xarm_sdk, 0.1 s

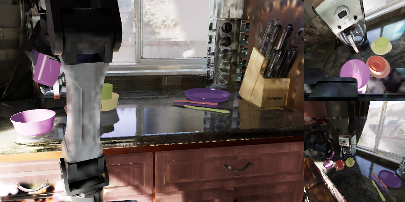R 326 134 183, 78 22 -59, -1 -93 -37, 68. Camera -456 -73 298, 96 -11 -27, -12 -99 0
arm.set_servo_cartesian([325.7, 134.1, 182.9, -147.4, -46.0, -25.5])
arm.set_gripper_position(784)

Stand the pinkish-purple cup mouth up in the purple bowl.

arm.set_servo_cartesian([314.1, 160.6, 146.5, -162.8, -61.2, 1.1])
arm.set_gripper_position(656)
